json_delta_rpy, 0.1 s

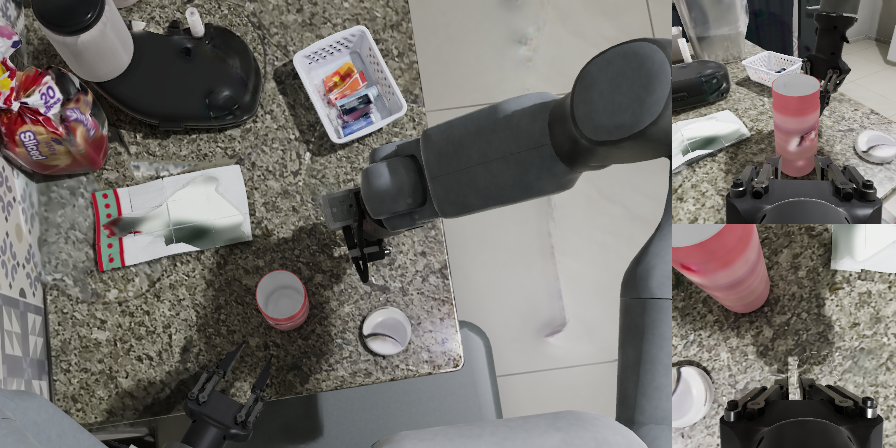R 366 -22 18, -4 18 -98, 99 15 -1, 14. L 226 124 96, 72 -48 -50, -56 -83 -1, 39. Camera 127 31 1350, 20 -3 -98, -13 -99 0

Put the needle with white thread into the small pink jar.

{"right": {"position": {"x": -0.1, "y": 0.5, "z": -1.4}, "grip": 0.14}}
